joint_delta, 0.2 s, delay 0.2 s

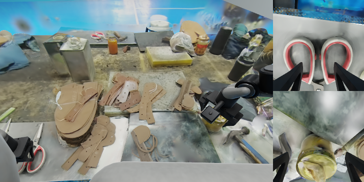R joints -75 74 -91 -115 -17 -3 -58, 376 -245 95, 1 0 -100, 79 62 0, 89. L joints -77 82 -112 -88 -80 -38 1, 226 456 29, -2 -1 -100, -19 98 -1, 49. Torso joints 548. Base. Camera 66 60 542, 71 0 -71, 1 -100 1

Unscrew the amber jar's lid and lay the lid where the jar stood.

R528482503538488493517499 L346597495430468360500502 B500500500
